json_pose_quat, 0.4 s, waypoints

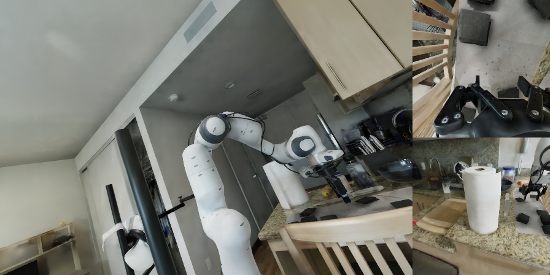R 526 -55 49, 2 -1 -100, 70 72 1, 75. Camera -203 -599 346, 41 89 22, 87 -31 -38
{"arm": {"position": [0.526, -0.055, 0.049], "rotation": [0.012, 0.375, 0.927, -0.001], "gripper": 0.075}}

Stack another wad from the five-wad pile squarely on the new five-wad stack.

{"arm": {"position": [0.602, -0.075, 0.039], "rotation": [-0.002, 0.332, 0.943, 0.001], "gripper": 0.074}}
